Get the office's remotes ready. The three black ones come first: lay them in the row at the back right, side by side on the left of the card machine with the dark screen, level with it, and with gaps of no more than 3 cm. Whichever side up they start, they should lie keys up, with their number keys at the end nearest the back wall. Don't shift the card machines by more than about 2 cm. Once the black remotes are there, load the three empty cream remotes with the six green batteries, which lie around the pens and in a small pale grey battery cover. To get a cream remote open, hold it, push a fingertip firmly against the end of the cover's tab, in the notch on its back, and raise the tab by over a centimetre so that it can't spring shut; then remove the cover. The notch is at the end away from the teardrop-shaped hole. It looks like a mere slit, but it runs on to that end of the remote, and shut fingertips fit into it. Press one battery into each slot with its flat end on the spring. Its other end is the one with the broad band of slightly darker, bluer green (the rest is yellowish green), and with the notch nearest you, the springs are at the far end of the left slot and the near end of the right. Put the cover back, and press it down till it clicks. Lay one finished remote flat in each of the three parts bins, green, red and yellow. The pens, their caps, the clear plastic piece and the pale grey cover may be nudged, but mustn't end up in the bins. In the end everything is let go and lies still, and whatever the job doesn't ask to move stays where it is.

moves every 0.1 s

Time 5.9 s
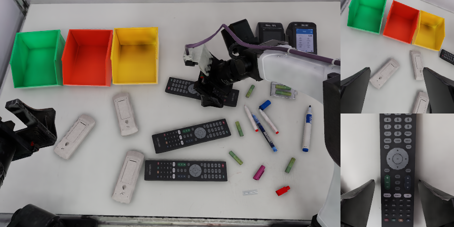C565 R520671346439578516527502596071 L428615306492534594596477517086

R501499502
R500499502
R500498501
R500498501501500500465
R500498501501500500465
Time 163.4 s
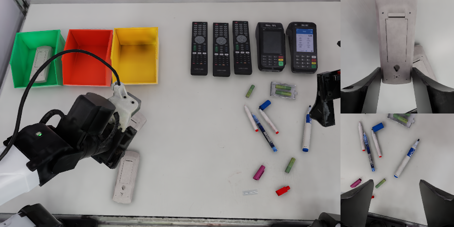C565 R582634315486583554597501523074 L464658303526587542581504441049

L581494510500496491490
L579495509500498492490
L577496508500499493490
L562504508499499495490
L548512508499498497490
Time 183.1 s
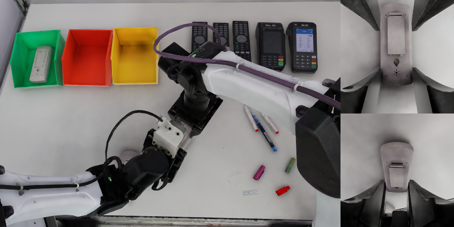C565 R505665316498600502582503442041 L496672303549557566580501440049

R499519498497502496495
R499514498498501497500
R498509499
R498507500
R498507500
R498507500
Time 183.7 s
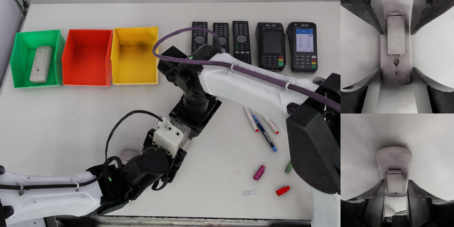C565 R506668315500600500581500441037 L496672303549557566580501440049

R498507500
R498505500
R498501501
R498500501
R498500501
R498500501
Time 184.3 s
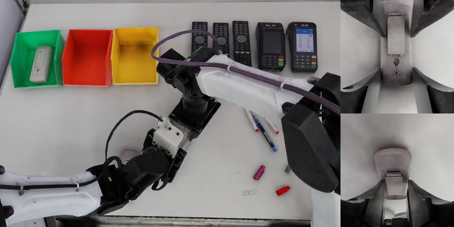C565 R506669315501600499581499441037 L496672303549557566580501440049

R498500501
R498500501
hold
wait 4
R500500501500501501495
R500500501500501501495
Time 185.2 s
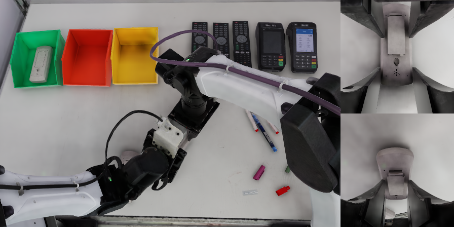C565 R505669315501600500581499441034 L496672303549557566580501440049

R501500501500501500492
R502500499499500500492
R502500499499500500492
R502500499499500500492
R503500499499500500494
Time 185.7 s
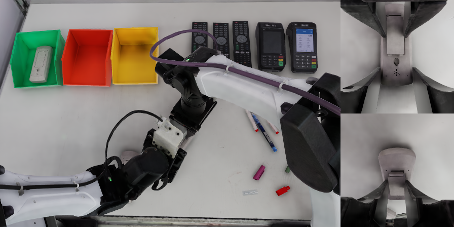C565 R505669316500600500581500441025 L496672303549557566580501440049

R502500499499500500495
R502500498499500500495
R501488498501499502506
R501477498502499504500
R501468503505498507500
R502460508509497509500
R520463503509497509500
R538472496507498507500
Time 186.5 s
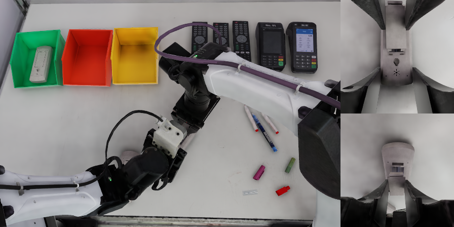C565 R507663316496600505581506442024 L496672303549557566580501440049

R545487490504499504500
R540497492502499502500
R523505497502498501500
R512510499501498501500
R504512502500498500500
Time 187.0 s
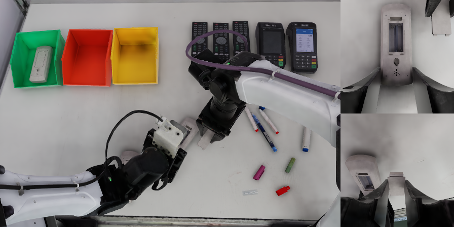C565 R520666311498600502580503440024 L496672303549557566580501440049

R501515502499498500500
R501517502498498499500
R501519501497498498500
R502515501498499498500
R502511501
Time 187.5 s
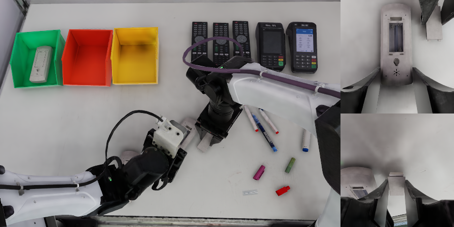C565 R520672311501600499581498441024 L496672303549557566580501440049

R501505501
R501502501
R502501500
R503501499
R503501499
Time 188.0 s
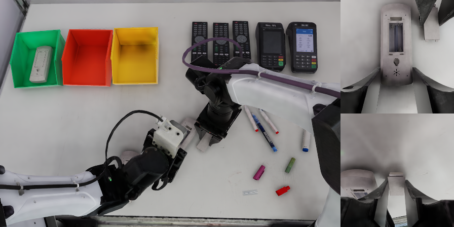C565 R520673312501600499581499441024 L496672303549557566580501440049

R502501499
hold
hold
hold
hold
